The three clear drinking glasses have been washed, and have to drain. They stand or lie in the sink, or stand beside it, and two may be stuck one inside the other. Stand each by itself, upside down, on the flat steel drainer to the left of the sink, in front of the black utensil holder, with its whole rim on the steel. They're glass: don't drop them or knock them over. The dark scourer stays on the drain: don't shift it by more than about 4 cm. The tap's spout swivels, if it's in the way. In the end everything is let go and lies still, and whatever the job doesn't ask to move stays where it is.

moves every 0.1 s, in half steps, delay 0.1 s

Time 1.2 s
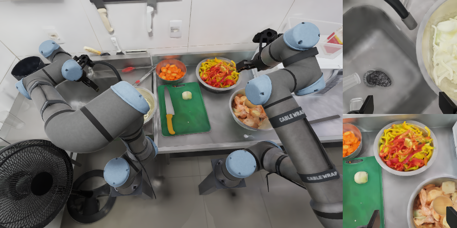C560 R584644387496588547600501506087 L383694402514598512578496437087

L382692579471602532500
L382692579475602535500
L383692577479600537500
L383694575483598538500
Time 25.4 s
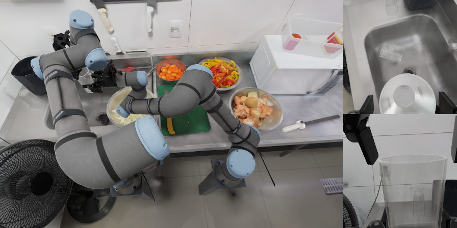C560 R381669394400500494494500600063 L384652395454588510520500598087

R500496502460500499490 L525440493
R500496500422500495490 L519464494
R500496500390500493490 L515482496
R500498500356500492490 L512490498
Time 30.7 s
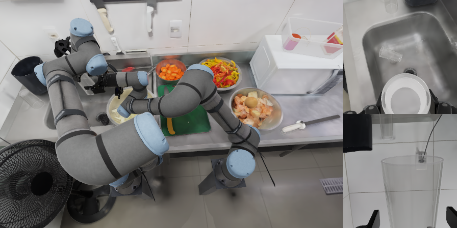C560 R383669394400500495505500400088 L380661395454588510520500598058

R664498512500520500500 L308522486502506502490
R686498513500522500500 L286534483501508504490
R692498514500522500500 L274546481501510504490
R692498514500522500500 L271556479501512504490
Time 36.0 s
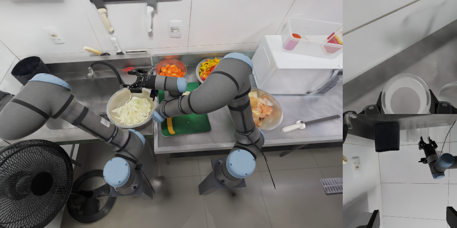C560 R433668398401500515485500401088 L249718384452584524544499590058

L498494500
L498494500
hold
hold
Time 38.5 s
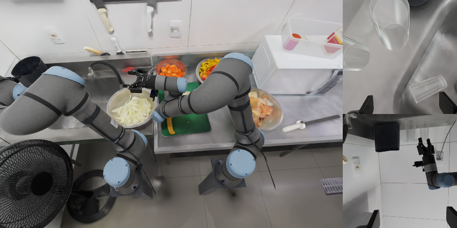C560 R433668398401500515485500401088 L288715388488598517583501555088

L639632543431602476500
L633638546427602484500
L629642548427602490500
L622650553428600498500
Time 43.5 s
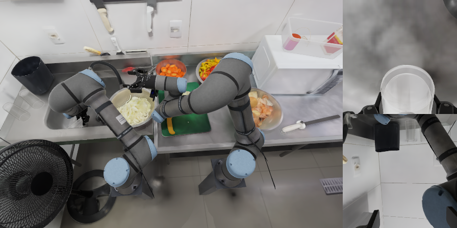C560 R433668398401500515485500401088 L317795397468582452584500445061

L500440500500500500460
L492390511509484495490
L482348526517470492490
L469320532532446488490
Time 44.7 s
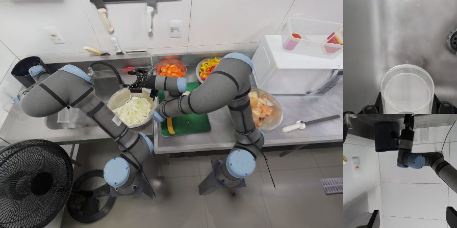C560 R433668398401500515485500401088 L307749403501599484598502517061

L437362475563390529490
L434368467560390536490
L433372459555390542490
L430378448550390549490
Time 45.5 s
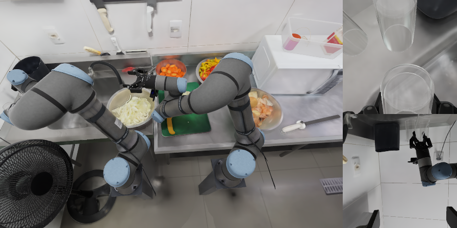C560 R433668398401500515485500401088 L291719394464592516544502590061

L417400398517390569490
L411410381509390570490
L407418366500390571490
L403458352493394566490
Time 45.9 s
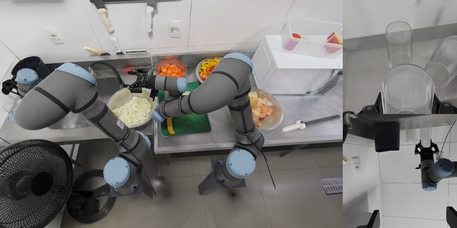C560 R433668398401500515485500401088 L280708382437578498499502600061

L400488341485398563490
L421536370485416550490
L443576401486434541490
L466590437490456527490
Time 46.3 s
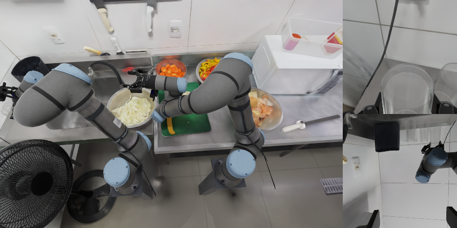C560 R433668398401500515485500401088 L269706364427559466458501591061

L483592465494474515490
L492568483497486510490
L495544491497494504490
L496522497
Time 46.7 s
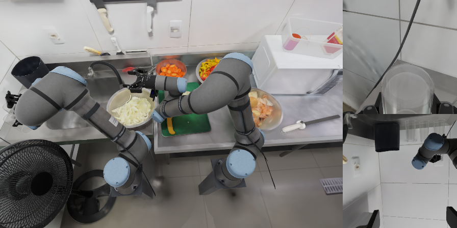C560 R433668398401500515485500401088 L266717359428552453446500584061

L498510500
hold
hold
hold
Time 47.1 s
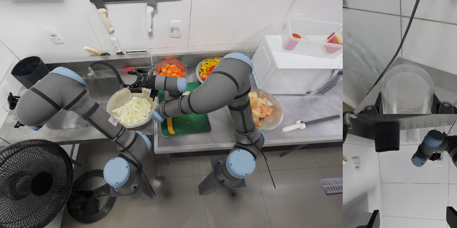C560 R433668398401500515485500401088 L266719358428551453445500583061

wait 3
L500502500
L500504500
L500506500
L500508500
L500508500
L500508500
L500508500
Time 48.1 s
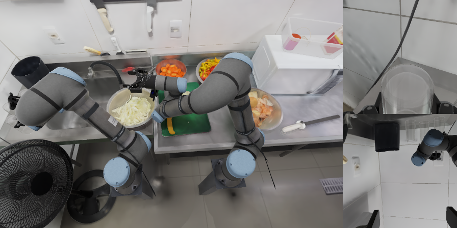C560 R433668398401500515485500401088 L266720359428551453445500583061

L500508500
L500508500
L500508498
L500508498
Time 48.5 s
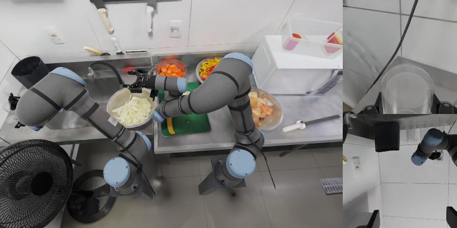C560 R433668398401500515485500401088 L265720359428551453445500583061

L500508498
L500510498
L500512498
L500500500
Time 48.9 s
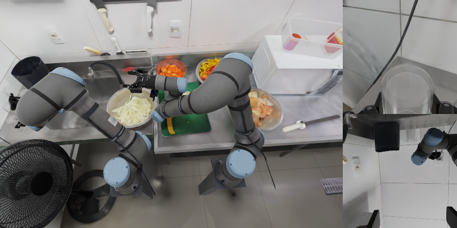C560 R433668398401500515485500401088 L265721359428551453445499583061

hold
L500498500
L500496500
L500494498
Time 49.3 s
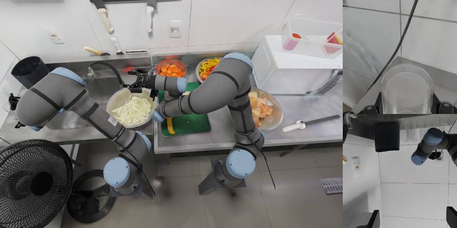C560 R433668398401500515485500401088 L265721359428551453445500583061

L500492498
L500492498
L500494498
L500494498
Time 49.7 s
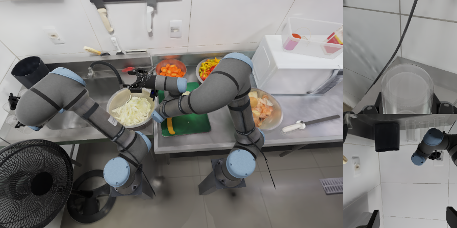C560 R433668398401500515485500401088 L265720359428551453445500584061

L500496500
hold
L500498500500500502527
L500500500500500502527
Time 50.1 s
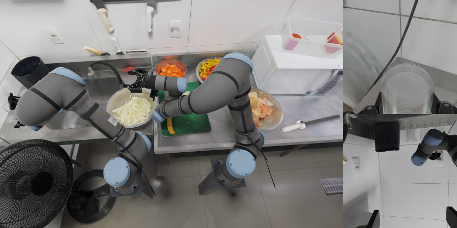C560 R433668398401500515485500401088 L265720359428551453445500584061

L500500500500500502527
L500500500500500502527
L513484508500500500526
L528468518500500500509
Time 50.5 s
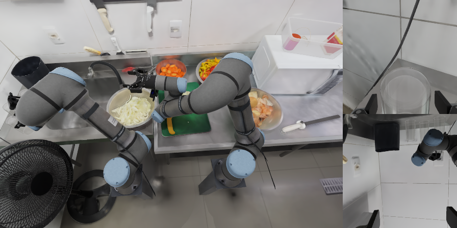C560 R433668398401500515485500401088 L265719358428550453445499583083

L550436533
L570406546
L585388556
L595380561
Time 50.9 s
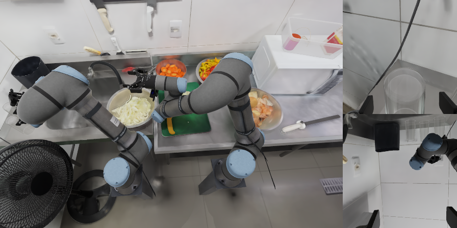C560 R433668398401500515485500401088 L270713362428550453445499583088

L593386559
L587396556
L574414546
L563430539
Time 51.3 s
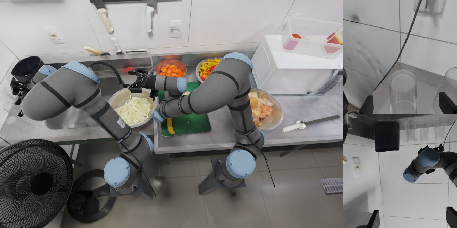C560 R433668398401500515485500401088 L281699369428550453445499583088

L543452526
L528470516
L515482510
L507490505
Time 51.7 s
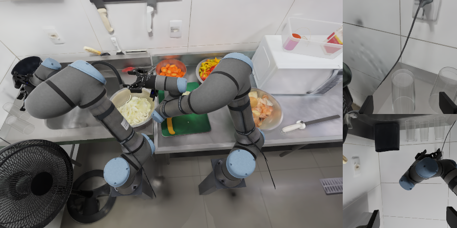C560 R433668398401500515485500401088 L287693372428550453445499583088

L504494503
L502496502
hold
hold
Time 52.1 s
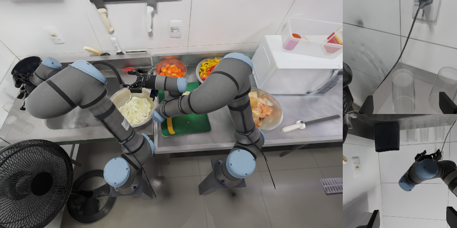C560 R433668398401500515485500401088 L288692373428550453445499583088

hold
hold
hold
hold
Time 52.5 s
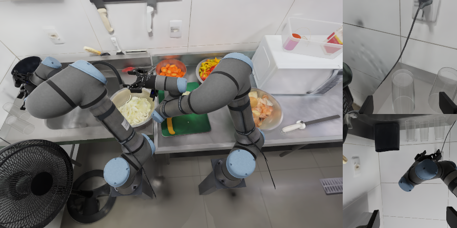C560 R433668398401500515485500401088 L288692373428550453445499583088

hold
hold
hold
hold
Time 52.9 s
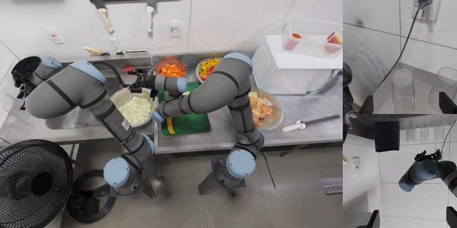C560 R433668398401500515485500401088 L288692373428550453445499583088

hold
hold
hold
hold
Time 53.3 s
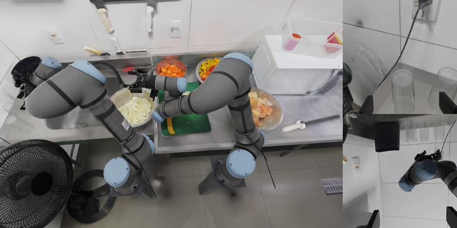C560 R433668398401500515485500401088 L287692373428550453445499583088

done
